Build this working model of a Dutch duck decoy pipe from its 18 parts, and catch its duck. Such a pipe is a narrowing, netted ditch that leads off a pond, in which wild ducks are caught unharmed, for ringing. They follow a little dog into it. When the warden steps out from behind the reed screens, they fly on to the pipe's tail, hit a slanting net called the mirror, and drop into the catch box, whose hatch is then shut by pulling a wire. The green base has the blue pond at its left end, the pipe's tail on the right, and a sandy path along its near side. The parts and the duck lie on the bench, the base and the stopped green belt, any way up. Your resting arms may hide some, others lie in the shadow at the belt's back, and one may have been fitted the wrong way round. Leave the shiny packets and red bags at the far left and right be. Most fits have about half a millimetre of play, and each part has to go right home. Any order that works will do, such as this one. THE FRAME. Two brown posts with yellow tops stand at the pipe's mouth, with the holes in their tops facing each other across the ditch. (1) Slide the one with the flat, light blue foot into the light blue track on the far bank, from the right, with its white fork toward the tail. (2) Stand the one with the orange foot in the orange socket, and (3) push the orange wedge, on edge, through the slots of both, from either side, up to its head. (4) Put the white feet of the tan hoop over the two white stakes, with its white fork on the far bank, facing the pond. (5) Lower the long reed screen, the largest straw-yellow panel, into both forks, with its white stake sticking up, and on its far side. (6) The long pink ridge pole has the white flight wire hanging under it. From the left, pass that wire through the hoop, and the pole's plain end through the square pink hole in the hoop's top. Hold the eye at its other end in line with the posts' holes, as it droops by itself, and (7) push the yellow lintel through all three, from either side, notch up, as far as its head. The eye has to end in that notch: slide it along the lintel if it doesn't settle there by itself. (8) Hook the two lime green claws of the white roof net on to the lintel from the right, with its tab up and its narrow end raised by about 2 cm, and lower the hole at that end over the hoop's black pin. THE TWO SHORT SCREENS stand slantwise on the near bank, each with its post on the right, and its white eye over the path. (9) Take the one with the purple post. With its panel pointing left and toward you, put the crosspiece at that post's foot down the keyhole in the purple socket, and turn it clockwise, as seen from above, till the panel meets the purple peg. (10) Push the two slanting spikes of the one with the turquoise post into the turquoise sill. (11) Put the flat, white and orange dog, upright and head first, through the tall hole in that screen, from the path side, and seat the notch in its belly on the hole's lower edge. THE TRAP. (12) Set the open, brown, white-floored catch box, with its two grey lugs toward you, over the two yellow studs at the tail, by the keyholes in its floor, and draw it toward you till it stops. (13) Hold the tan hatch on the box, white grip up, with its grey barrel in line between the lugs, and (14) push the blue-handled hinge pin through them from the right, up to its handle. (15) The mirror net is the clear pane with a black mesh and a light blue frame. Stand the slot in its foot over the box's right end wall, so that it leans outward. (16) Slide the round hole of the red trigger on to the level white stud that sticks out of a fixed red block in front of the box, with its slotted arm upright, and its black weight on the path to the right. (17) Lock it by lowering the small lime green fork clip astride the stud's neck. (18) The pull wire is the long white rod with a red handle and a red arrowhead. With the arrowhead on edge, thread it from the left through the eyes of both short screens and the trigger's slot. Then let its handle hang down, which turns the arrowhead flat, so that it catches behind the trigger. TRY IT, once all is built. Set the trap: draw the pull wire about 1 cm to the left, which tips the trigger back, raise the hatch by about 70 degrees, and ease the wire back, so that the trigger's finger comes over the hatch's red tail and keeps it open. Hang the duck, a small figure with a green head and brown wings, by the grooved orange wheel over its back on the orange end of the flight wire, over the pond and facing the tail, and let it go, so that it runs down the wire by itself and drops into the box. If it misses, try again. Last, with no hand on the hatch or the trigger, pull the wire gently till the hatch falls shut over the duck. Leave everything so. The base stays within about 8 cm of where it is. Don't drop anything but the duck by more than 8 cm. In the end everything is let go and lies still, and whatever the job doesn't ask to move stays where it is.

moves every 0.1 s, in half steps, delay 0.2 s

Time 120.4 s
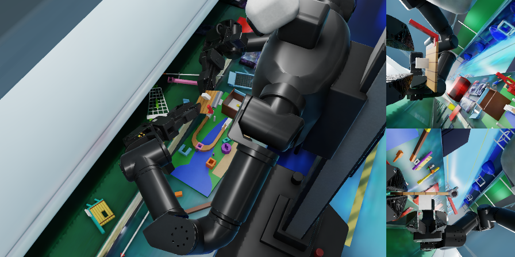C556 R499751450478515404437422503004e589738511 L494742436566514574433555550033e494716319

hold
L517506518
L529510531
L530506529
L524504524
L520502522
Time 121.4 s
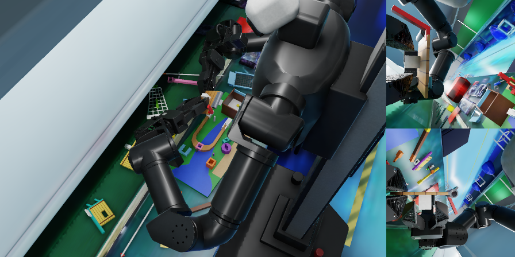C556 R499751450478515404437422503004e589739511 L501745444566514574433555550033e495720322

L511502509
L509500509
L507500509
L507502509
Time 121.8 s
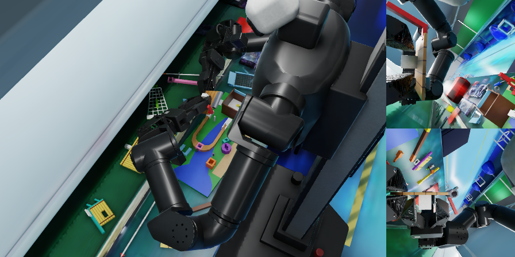C556 R499751450478515404437422503004e589739511 L503745446566514574433555550033e495722323

L507502509
L506500505
hold
L500500500500502502487
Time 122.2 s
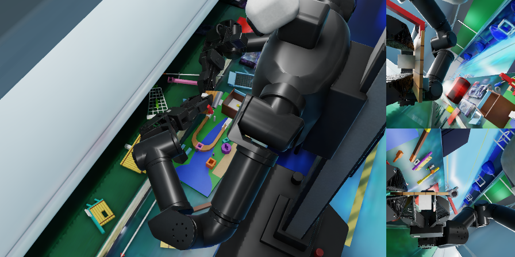C556 R499751450478515404437422503004e589739511 L504745447566514574433555550033e495723324

L498500500500502502487
L498498500500500500490
hold
hold
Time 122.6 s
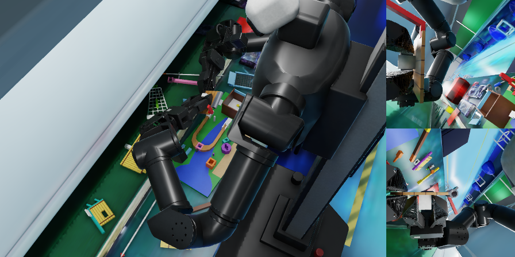C556 R499751450478515404437422503004e589739511 L504745448567514573433555550022e495723325

hold
hold
L500500500500500500488
L500500500500500500488
L500500500500500500490
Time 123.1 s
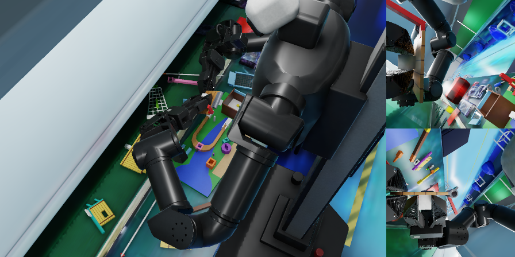C556 R499751450478515404437422503004e589739511 L504745447567514573433555550020e495723325

L500500500500500500490
L500500500500500500490
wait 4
R500500500500500500514
R500500500500500500509
R500500500500500500506
hold
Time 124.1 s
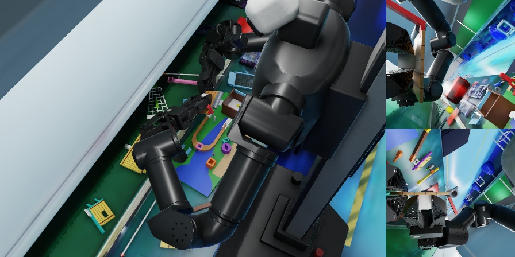C556 R499751450478515404437422503008e589739511 L504745447567514573433555550020e495723325

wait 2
R503498516
R506496529
R507498531
R505500516
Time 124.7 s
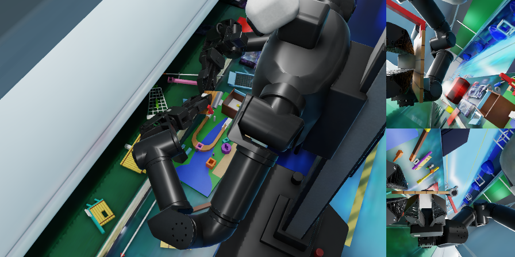C556 R500751452478514404437422503011e589738511 L504745447567514573433555550020e495723325

R505500512
R505498514
R505500514
R503500512
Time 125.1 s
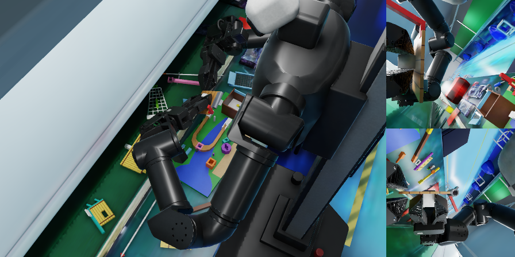C556 R501750456478514404437422503011e589737513 L504745447567514573433555550020e495723325

R505500510
R505500510
R505502508
R503502508
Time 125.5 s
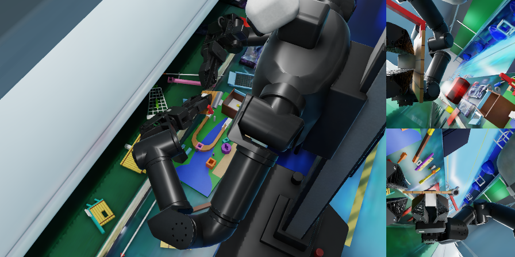C556 R501750458477514404438422503011e589736515 L504745447567514573433555550020e495723325

R502502504
hold
hold
hold
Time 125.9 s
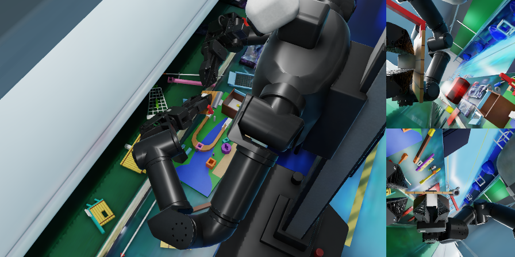C556 R501750460477514404437422503011e590735515 L504745447567514573433555550020e495723325

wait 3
R506504529507508495519
R513508557511516491519
R516508572513518489515
R522510564513516489506 L519516518495500508490
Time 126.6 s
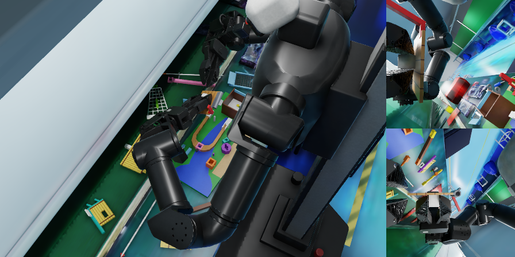C556 R502750463475517405436424503020e592734517 L504745447567514573433555550020e495723325

R531510561513514489500 L539530536491498515490
R535512561511512487500 L556530543491500515490
R524508542507508491500 L542518530495502510490
R527510538507508491500 L539518532495502510490
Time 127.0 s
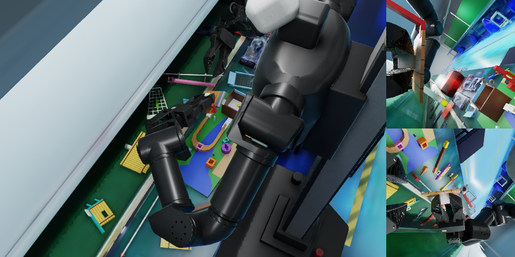C556 R507753476467528410430429504030e603726523 L508750452564523574428552546020e495724327

R534514543509510489500 L541530540495500516490
R541516554509512487500e547462510 L554532545495504516490
R531512535507508491500e534476503 L541520532497504510490
R533516531507506489500 L537520533499504512490
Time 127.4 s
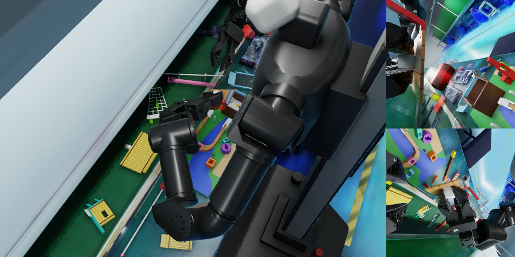C556 R513755486463536414425434504030e610719527 L515756459561533572423547543020e495728332

R541520538509506487500 L539532542499504516490
R546524546509508485500 L552534547499506516490
R533516531505506488500 L539522534499504510490
R534520529505506488500 L535524533501506512490
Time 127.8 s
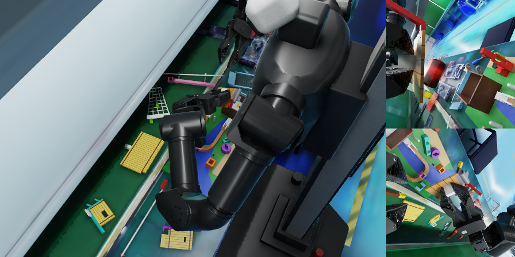C556 R521759493463544418420440505030e617712528 L522763467558541570419540544020e495733339

R541528534507506487500 L532536543500506518490
R551534539512506483500 L544540548500508518490
R536524527507504487500 L535526533501506512490
R536526523507504487500e516486497 L531532531503506512490
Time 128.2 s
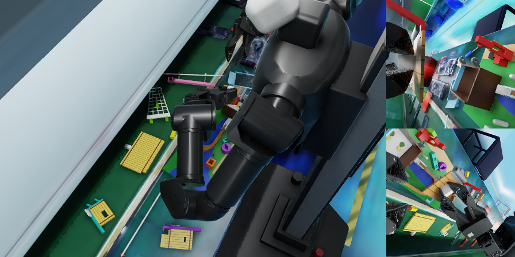C556 R528763500464551422415448505030e621706530 L528769475555547569417530546020e495737347

R544534528509504485500e521486494 L527546538504506518490
R552540531510504483500 L536552543506510523490
R536526521507504487500 L528532529505508514490
R536530519507504485500 L524538522505506512490
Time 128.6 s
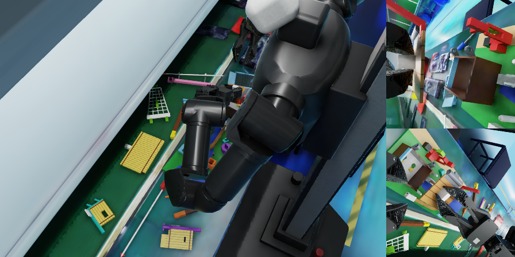C556 R537769505467559426410456505030e625702530 L533777482551552568415518550020e496739355

R546538522510502483500 L518556526508506519490
R556548527512502479500 L528568527508510521490
R535530517507502487500 L521542514505508512490e486494523
R533528513507502487500 L512514505e479488512
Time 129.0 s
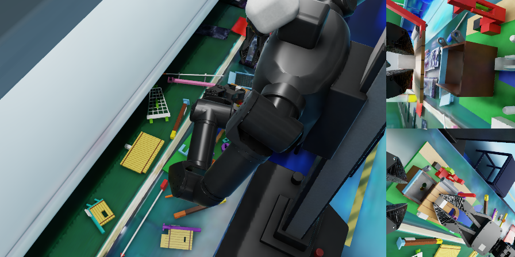C556 R545776510473567431406467505030e627699529 L537787488548555569416505554020e496740360

R545540516512500481500
R551544515512500479500
R551544511512500477500
R553548509514500475500
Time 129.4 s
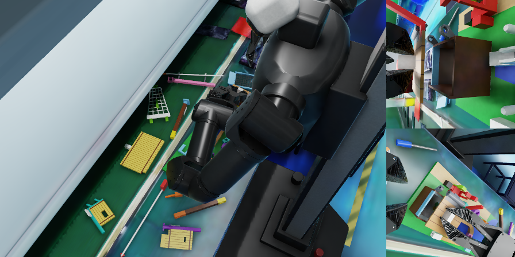C556 R554784513481574436402478503030e629697528 L538790489547556568418501557020e494739362

R542536504512498481500
R536528497510498481500 Le486492503
R534526497512498481500 Le484490505
R533524495510496483500
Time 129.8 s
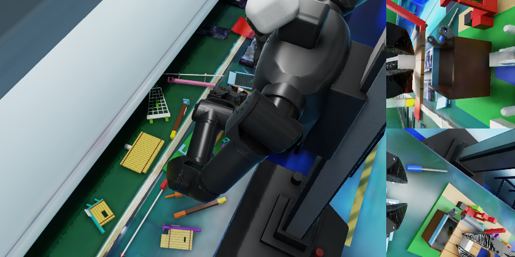C556 R563792515494582442400494502030e631696528 L539790489548556568418501557020e494739362

R522516496507498489500
R520512496507498489500
R519508494507498491500
R515506493505498492500
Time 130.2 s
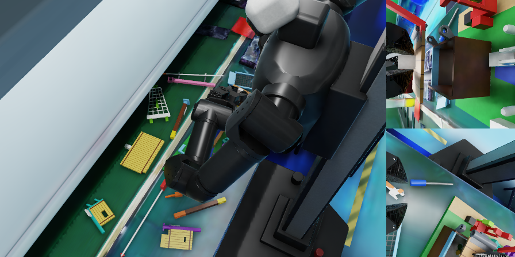C556 R569797515504585448400505501030e631695527 L539790489548556568418501557020e492738363

R512506495505498492500
R512506497505498492500
R512504495503498494500
R512506495503498494500
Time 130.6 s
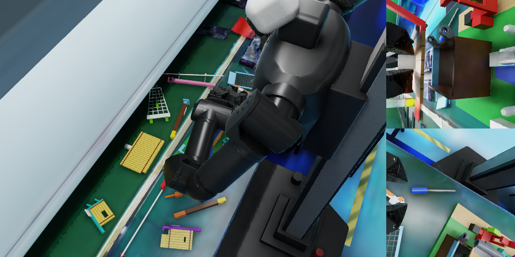C556 R572798514509587451401511500030e632695527 L539790489548556568418501557020e492738363

R510506495505498494500
R508504495505498494500
R504502496
hold
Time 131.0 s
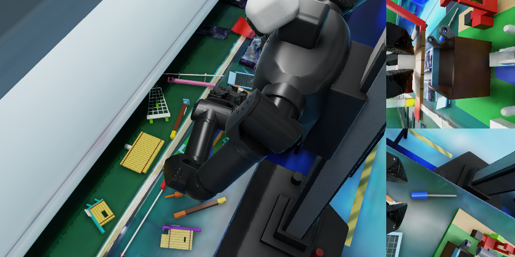C556 R574799513513587453401515500030e632695527 L539790489548556568418501557020e492738363

hold
hold
R503526488
R504548476502502500500
R506552474
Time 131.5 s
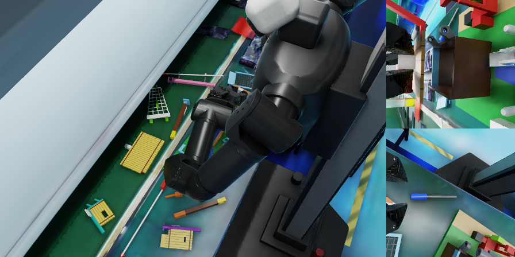C556 R574800512514588454401515500030e632695527 L539790489548556568418501557020e492738363

R504542478502500500500
R501536486
R501528488
R501522492
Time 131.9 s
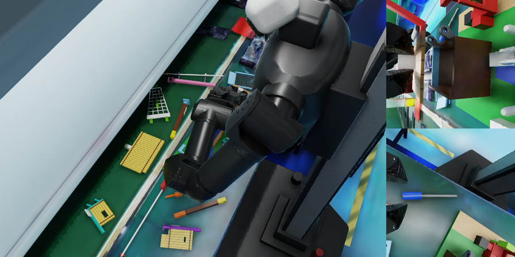C556 R575809508514588455401516500030e630697528 L539790489548556568418501557020e492738363

R499518494
R498516496
R498514498
R498512500
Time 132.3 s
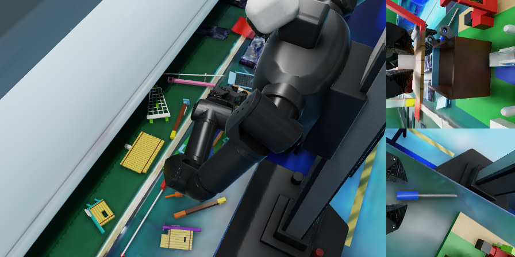C556 R576814506514588455401516500030e629700527 L539790489548556568418501557020e492738363

R498512498
R498512498
R498510498
R498504500
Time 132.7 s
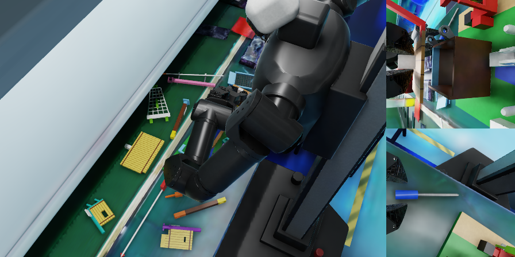C556 R576816506514588455401516500030e629702527 L539790489548556568418501557020e492738363

hold
R498500500502502500485
R498500500502502500485
R498500500500500502488
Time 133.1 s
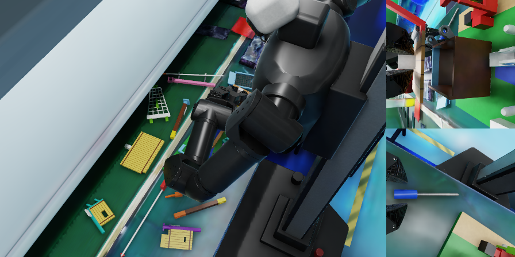C556 R576817506514589456401516501028e629703526 L539790489548556568418501557020e492738363

R498500502500500500495
hold
hold
hold
